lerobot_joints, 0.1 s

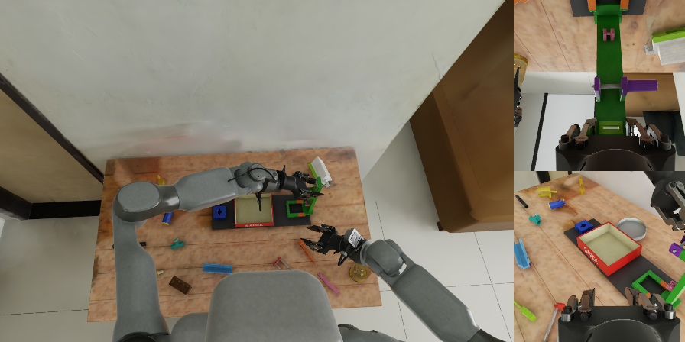R joints 42 -15 -99 130 53 -23 -24, 349 -201 158, 42 58 -70, 81 -58 0, 47. L joints 152 78 -95 -76 100 -2 -22, 494 -263 208, 2 -87 -50, 100 3 0, 40. Camera 48 -18 1272, 44 -2 -90, -4 -100 0
{"right_j1.pos": 41.7, "right_j2.pos": -14.9, "right_j3.pos": -99.1, "right_j4.pos": 129.8, "right_j5.pos": 52.6, "right_j6.pos": -23.4, "right_j7.pos": -23.8, "right_grip.pos": 53, "left_j1.pos": 152.3, "left_j2.pos": 78.2, "left_j3.pos": -95.3, "left_j4.pos": -76.5, "left_j5.pos": 99.8, "left_j6.pos": -2.2, "left_j7.pos": -22.4, "left_grip.pos": 45}

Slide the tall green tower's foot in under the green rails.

{"right_j1.pos": 41.7, "right_j2.pos": -14.9, "right_j3.pos": -99.1, "right_j4.pos": 129.8, "right_j5.pos": 52.6, "right_j6.pos": -23.4, "right_j7.pos": -23.8, "right_grip.pos": 53, "left_j1.pos": 152.1, "left_j2.pos": 77.8, "left_j3.pos": -95.1, "left_j4.pos": -76.8, "left_j5.pos": 99.9, "left_j6.pos": -2.3, "left_j7.pos": -22.6, "left_grip.pos": 0}
